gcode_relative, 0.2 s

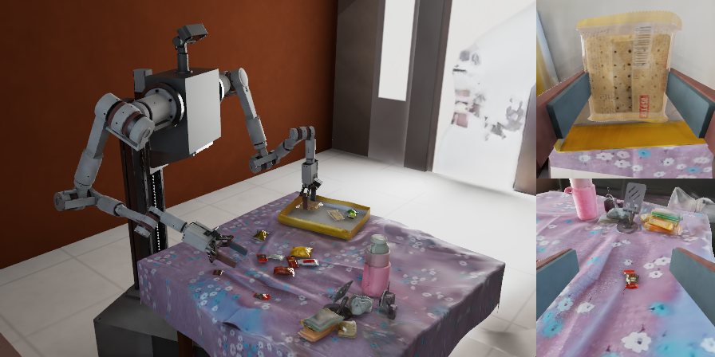R 399 -411 118, 94 -1 -35, 0 -100 3, 78. L 436 232 47, 1 0 -100, -18 -98 0, 64. Camera 949 -1676 884, -32 88 -34, 94 34 0

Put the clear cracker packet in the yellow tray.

T2 G91 G1 X0.5 Y-0.5 Z-9.0 A0.0 B0.0 C0.2 S62.0
